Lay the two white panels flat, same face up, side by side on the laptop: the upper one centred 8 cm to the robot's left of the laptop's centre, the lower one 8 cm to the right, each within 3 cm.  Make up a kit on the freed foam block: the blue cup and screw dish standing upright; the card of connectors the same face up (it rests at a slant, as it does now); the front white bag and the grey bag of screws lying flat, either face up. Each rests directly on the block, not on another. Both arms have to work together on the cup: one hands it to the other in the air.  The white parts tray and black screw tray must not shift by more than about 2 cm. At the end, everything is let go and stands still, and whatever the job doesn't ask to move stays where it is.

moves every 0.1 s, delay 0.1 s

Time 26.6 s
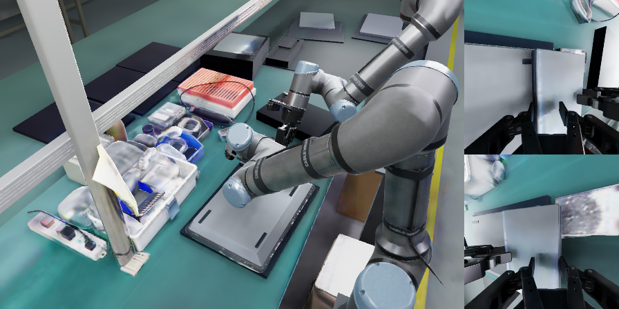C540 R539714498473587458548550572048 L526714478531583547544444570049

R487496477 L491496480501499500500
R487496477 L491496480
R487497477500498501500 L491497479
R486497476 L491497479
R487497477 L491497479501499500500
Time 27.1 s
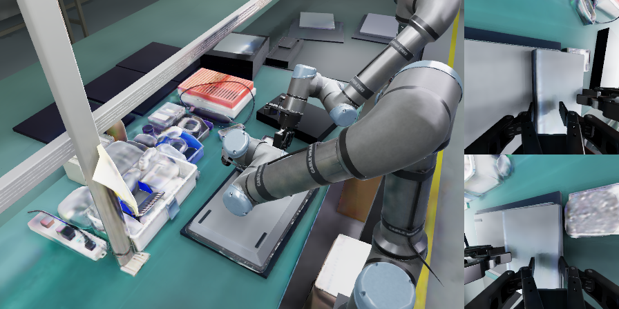C540 R536714492474587458547549573048 L523714471531582547544443570049

R487497476 L491497479
R487497476 L491497479
R487497477 L492497480
R488498478 L492499481501499500500
R488499480 L492500483
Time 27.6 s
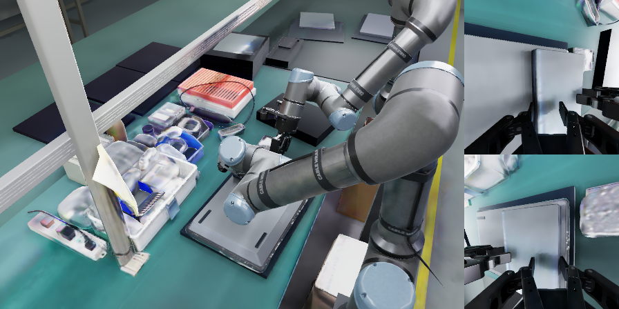C540 R533714485474587458547549574048 L520714465531582548543443570049

R489499481 L493501484
R490501483 L493502486
R491502485499499501500 L494503488
R492503487 L495503490
R493504490 L496504493
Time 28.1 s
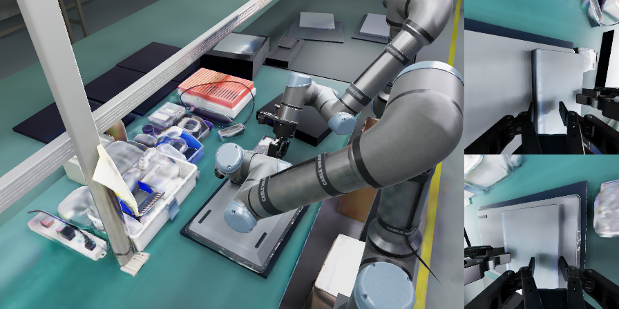C540 R531715480474587458546549574048 L518715459530582548543443570049

R494504492 L497505494
R495503494 L498504496
R496502495 L498504498
R497502496 L499504499
R497500497 L499503500
